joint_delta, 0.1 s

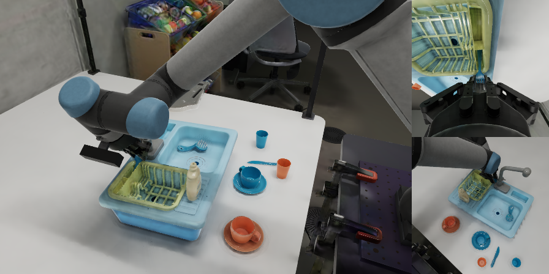R joints -178 -44 87 -133 -120 270, 694 35 131, 2 -50 -87, 100 4 -1, 21. Camera 282 541 642, 31 -75 -59, -92 -39 0

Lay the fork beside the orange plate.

R501494498509500501479
